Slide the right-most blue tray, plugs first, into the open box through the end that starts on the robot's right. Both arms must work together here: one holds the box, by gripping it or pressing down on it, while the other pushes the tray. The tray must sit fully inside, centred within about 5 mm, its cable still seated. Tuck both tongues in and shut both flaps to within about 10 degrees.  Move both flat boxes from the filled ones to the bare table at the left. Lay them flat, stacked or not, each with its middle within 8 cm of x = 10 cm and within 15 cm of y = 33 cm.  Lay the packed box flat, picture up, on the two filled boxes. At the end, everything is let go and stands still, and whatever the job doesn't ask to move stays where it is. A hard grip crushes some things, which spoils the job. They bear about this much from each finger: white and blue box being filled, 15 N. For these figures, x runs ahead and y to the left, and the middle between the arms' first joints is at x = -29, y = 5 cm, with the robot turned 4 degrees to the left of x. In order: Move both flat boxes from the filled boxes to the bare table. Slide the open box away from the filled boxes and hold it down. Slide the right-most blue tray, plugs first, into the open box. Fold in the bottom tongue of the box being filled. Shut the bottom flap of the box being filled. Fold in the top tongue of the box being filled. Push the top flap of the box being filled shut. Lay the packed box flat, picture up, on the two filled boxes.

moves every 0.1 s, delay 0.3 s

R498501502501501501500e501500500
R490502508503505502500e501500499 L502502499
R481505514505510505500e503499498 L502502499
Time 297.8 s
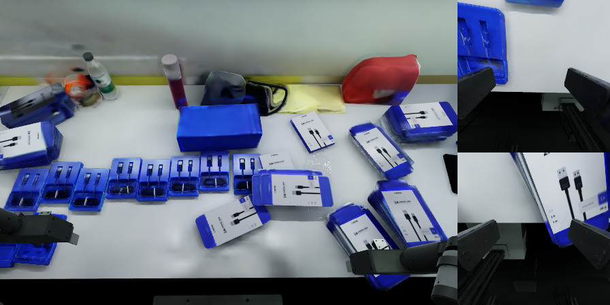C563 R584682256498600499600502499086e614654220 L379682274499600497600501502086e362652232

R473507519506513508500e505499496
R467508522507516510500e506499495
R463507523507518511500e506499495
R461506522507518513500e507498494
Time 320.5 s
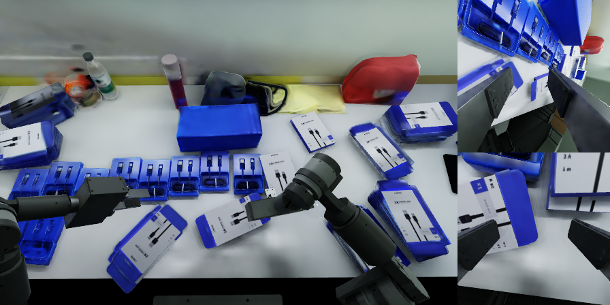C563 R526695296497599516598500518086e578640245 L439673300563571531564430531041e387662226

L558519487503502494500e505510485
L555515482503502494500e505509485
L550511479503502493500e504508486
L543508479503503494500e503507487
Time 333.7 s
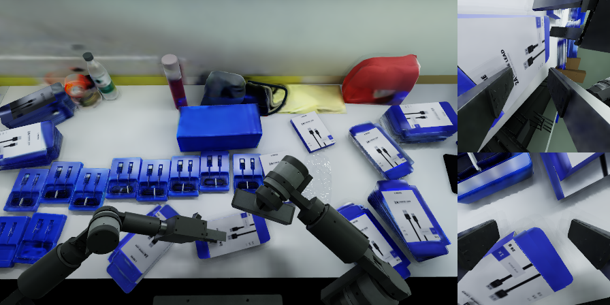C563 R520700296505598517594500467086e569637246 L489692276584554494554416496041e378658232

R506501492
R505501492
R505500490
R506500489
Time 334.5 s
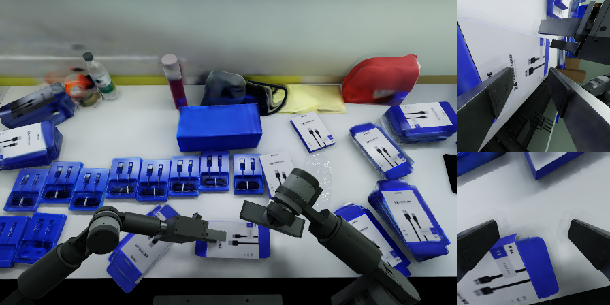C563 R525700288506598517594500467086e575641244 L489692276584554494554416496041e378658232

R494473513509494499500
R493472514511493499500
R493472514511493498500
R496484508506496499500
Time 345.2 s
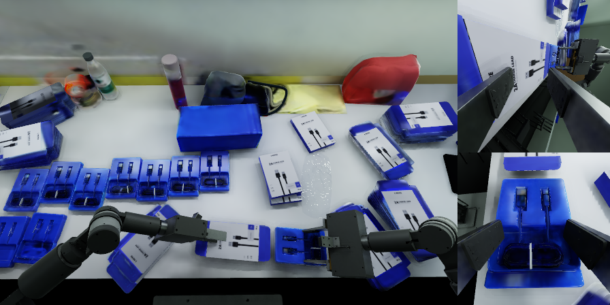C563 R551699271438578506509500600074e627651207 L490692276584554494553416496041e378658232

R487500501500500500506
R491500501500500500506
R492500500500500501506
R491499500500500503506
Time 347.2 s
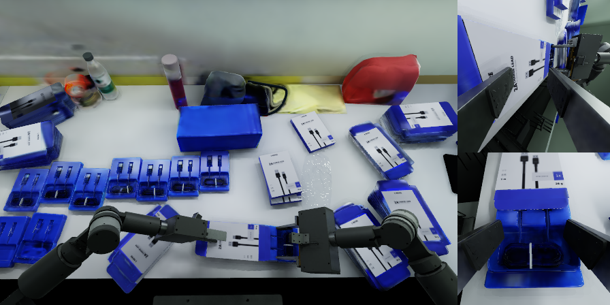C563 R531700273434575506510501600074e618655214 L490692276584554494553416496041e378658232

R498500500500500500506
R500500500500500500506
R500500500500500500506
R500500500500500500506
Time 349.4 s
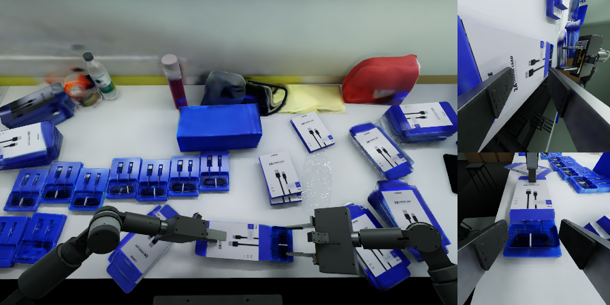C563 R539688273415552508509500600062e622657204 L490692276584554494553416496041e378658232

R500500500457525504500
R500500500458525504500
R500500500457525503500
R500500500457525503500
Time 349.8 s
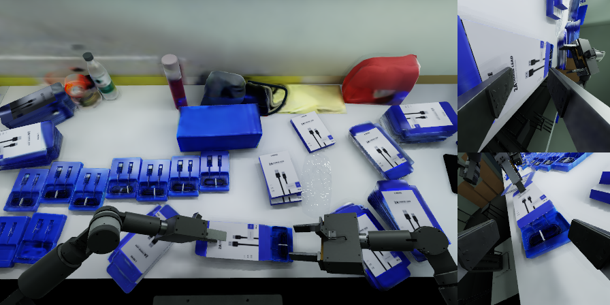C563 R540688272414550507540559570087e624656202 L490692276584554494553416496041e378658232

R500500500457525504500
R500500500476513503500
R500500500496502501500
hold
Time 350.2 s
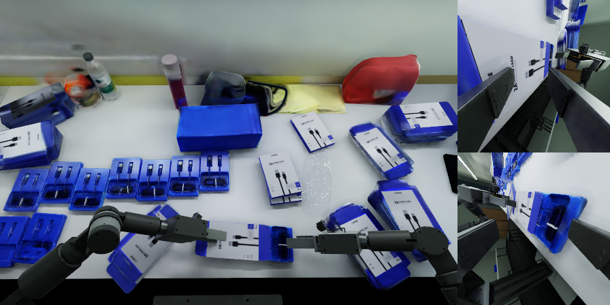C563 R540688272414550507550586500087e625655203 L490692276584554494553416496041e378658232

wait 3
R497505501500500498500
R493510502
R492511501500499497500
R492511501500499497500
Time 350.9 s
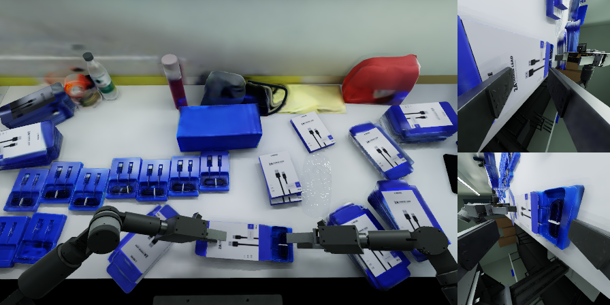C563 R540689272414551507551586495087e625654203 L490692276584554494553416496041e378658232

R493509501
R490504501500500502500
R487500501500500505500
R486499501500500506500
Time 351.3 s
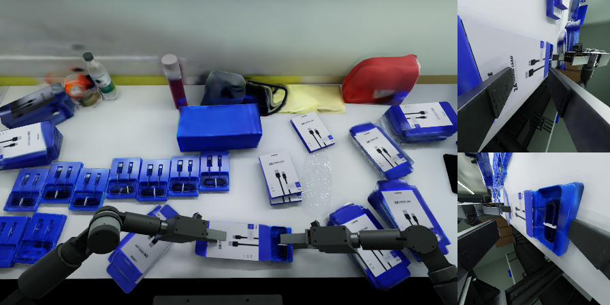C563 R537692273416553506553585496087e624655204 L490692276584554494553416496041e378658232

R485499501500500506500
R490499501500500504500
R494498500
R495497500500500501500
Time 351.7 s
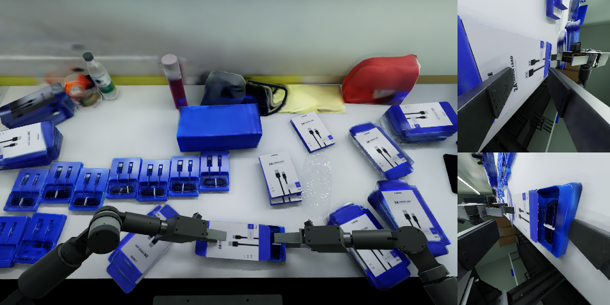C563 R532693274412548507548588496086e621657205 L490692276584554494553416496041e378658232

R495497501
R495497501500500502500
R491499500
R487500500
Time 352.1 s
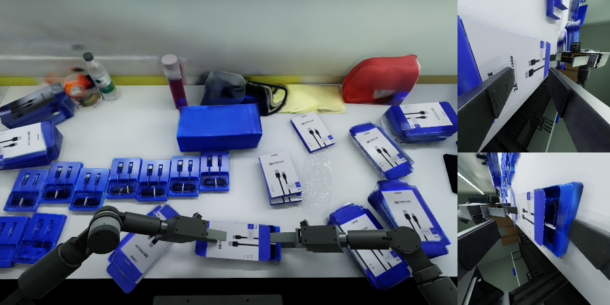C563 R529692274411545506545589496086e619659205 L490692276584554494553416496041e378658232

R486499501500500501500
R486499501
R488500501
R488500501500500501500
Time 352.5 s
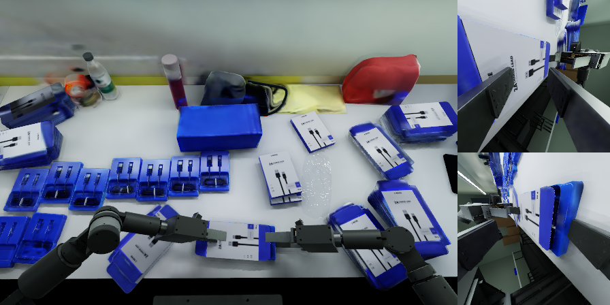C563 R525692274410543506543590496086e617659206 L490692276584554494553416496041e378658232

R487500501
R486500501500500502500
R486500501
R488500501
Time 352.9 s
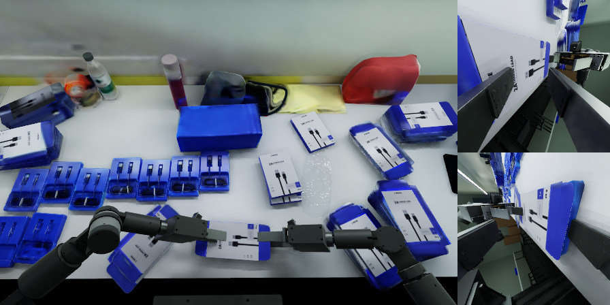C563 R519691274410542506542591496086e614661207 L490692276584554494553416496041e378658232

R492500501
R495500501
R495500500
R495500500
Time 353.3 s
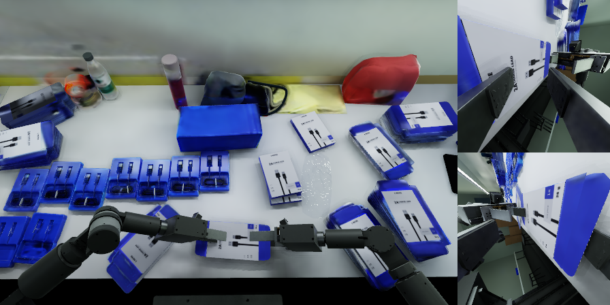C563 R514691275409541506541591496086e611662208 L490692276584554494553416496041e378658232

R497500500
hold
hold
hold
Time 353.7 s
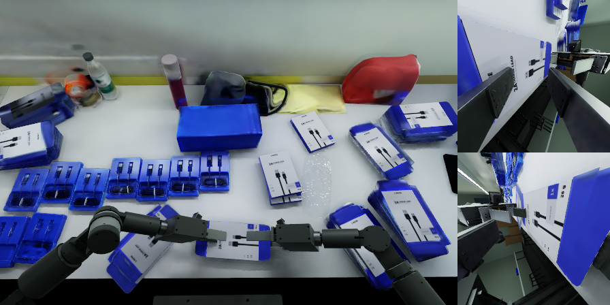C563 R512692275409541506541591496086e611662209 L490692276584554494553416496041e378658232

R506500500
R512500500
R514500499
R509500499
R508501499
R510501499500500499500
R511501499500500498500
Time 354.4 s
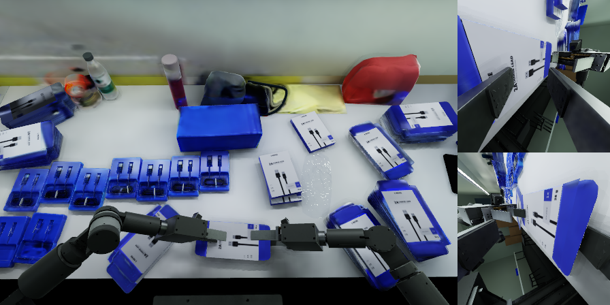C563 R516691275409541507541591496086e612661208 L490692276584554494553416496041e378658232

R510500500
R509500500500500498500
R508501499
R507501499
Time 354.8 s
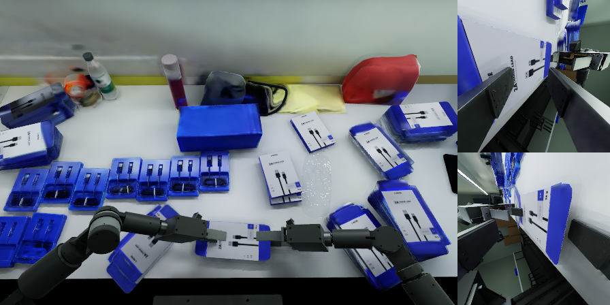C563 R520692275410542507542591496086e614661207 L490692276584554494553416496041e378658232

R506500499500500499500
R506500500
R506500500
R504500500
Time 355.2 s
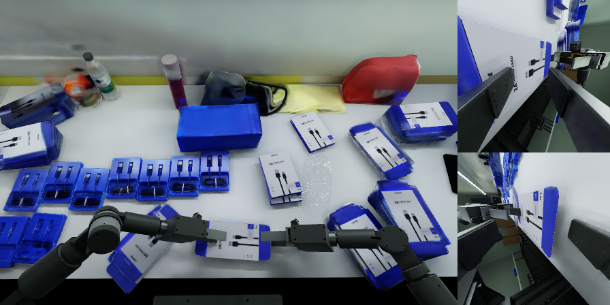C563 R523692275410544507544590496086e616660206 L490692276584554494553416496041e378658232

R503501499500500498460
R504502499500500497460
R504501500500500497476
R503501500500500497489
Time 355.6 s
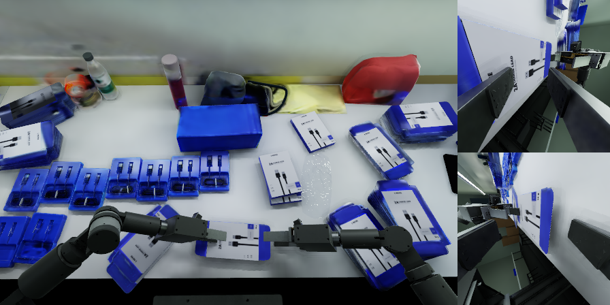C563 R525692274411545507545589496076e617659206 L490692276584554494553416496041e378658232

R503501500500500498495
R503501500
R503501500500500498500
R503501500
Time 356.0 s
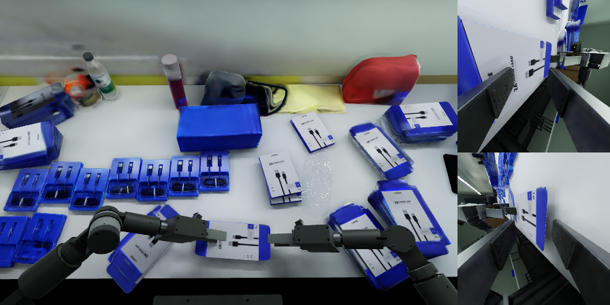C563 R526692274413548507548588496043e618658206 L490692276584554494553416496041e378658232

R502501500500500498500
R502501500
R502501500500500498500
R503501500
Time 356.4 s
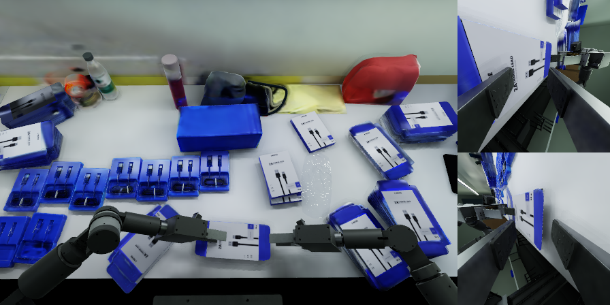C563 R527693274414551507550586495042e619657207 L490692276584554494553416496041e378658232

R503500499500500498500
R502501499
R502501500500500498500
hold
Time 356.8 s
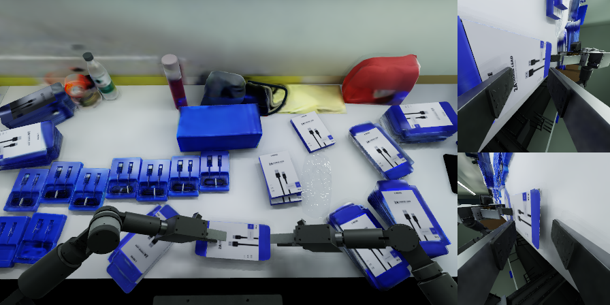C563 R528693274415553507553585495042e620657207 L490692276584554494553416496041e378658232

hold
hold
hold
hold
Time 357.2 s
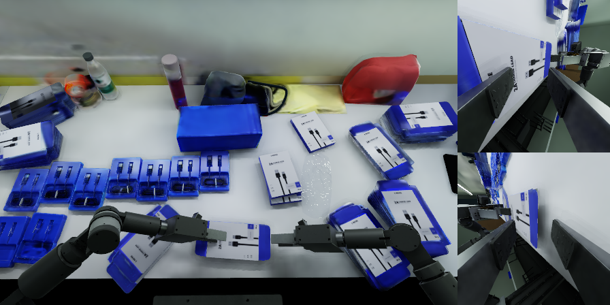C563 R529693274416554507554584495042e621656207 L490692276584554494553416496041e378658232

R498505499500500498500
R496510498500500496500
R493509499
R490506500
R488502501
R489500501
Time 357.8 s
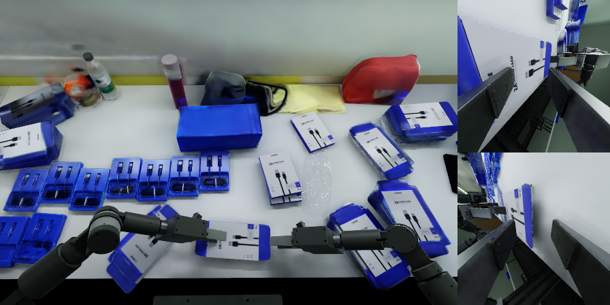C563 R528696273418557506557582495042e620656208 L490692276584554494553416496041e378658232

R490500501
R491500501
R494498501500500504500
R496496500501500508500
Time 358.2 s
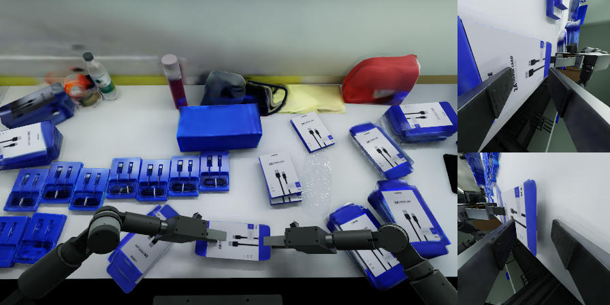C563 R523697273419558506557582495042e618657209 L490692276584554494553416496041e378658232

R497497500500500507464
R498498500499500504464
R498498500500500504487
R498497500501500506500
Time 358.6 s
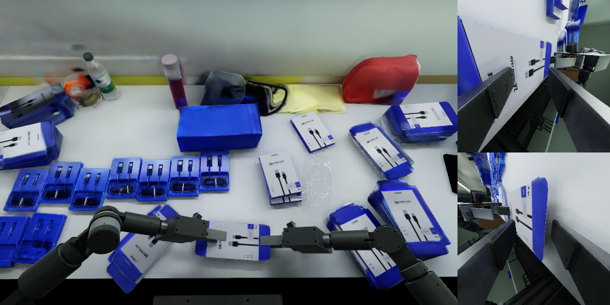C563 R521696273415552506552585496031e616659208 L490692276584554494553416496041e378658232

R497496500500500506500
R497496500500500505500
R497496500
R497497500
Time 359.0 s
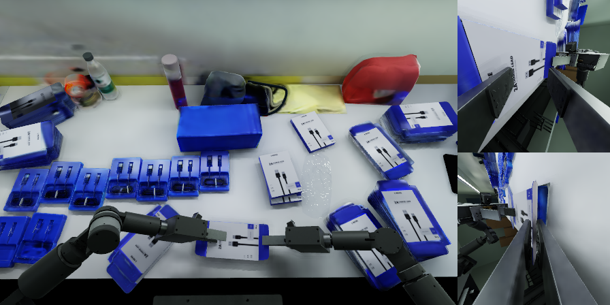C563 R520695274411545507545589496005e615661206 L490692276584554494553416496041e378658232

R498498500
hold
R500500500500500500511
R500500500500500500511
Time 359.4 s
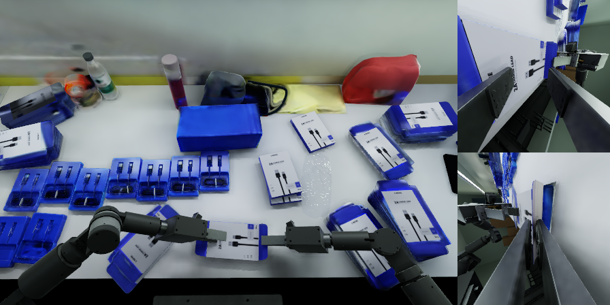C563 R520694274410543507543590497004e614661206 L490692276584554494553416496041e378658232

hold
hold
hold
hold
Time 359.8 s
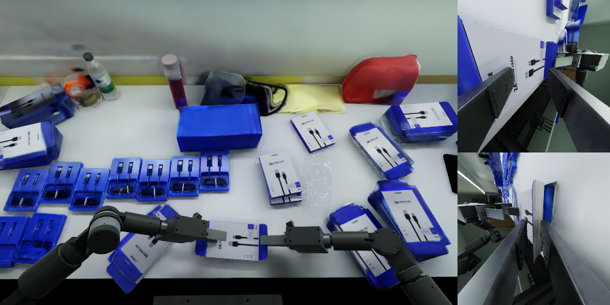C563 R520694274410543507543590497015e614661206 L490692276584554494553416496041e378658232

R504503500500500497500
R507505500499500494500
R508506500499500493500
R508506499500500493500
R510504499500500496500
R512502500
